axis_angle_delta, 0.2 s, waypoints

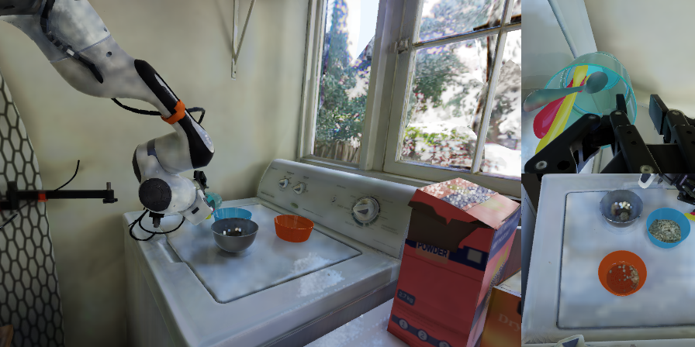R 589 324 103, 62 75 -22, 15 17 98, 25. Camera 252 -489 326, 56 81 -17, 83 -56 6

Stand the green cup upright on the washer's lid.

position: 0.4 0.5 -0.6; rotation: -0.76 0.58 -0.29 1.6; gripper: 2.4
